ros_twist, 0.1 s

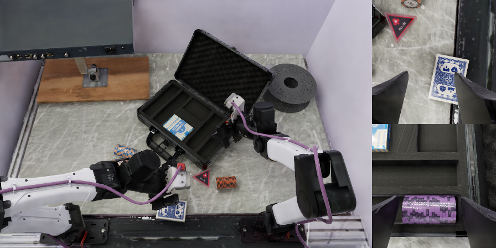R 333 -166 74, 58 66 -48, 75 -66 0, 84. L 95 1 105, 6 -78 -63, -100 -6 -3, 65. Camera -180 -10 958, 51 -3 -86, -1 -100 2

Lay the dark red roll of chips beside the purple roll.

right_twist: {linear: {x: 0.000, y: -0.002, z: 0.139}, angular: {x: 0.07, y: -0.39, z: 0.00}}
right_gripper: {position: 0.084}
left_twist: {linear: {x: 0.000, y: 0.000, z: 0.000}, angular: {x: 0.00, y: 0.00, z: 0.00}}
left_gripper: {position: 0.065}
